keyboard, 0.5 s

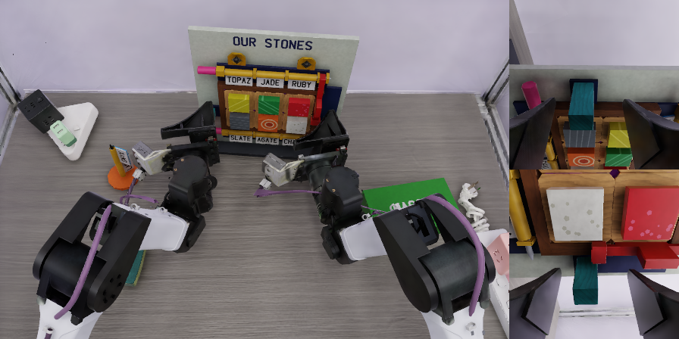R 145 733 570, -20 -3 98, 0 -100 -3, 71. L -92 733 589, -15 -2 99, -2 -100 -2, 71. Camera 861, 0 84 54, 100 -1 0

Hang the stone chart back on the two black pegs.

R> a1 r1 s3 L> a1 s2
